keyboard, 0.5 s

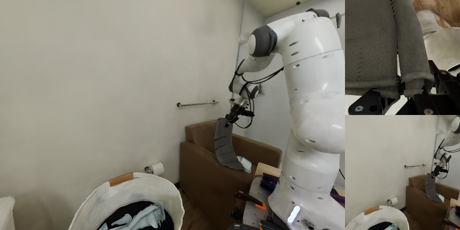R 410 262 824, -54 84 -10, 5 -9 -99, 23. Camera 446, 0 22 98, 100 -1 0

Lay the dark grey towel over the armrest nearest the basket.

> a1 x23
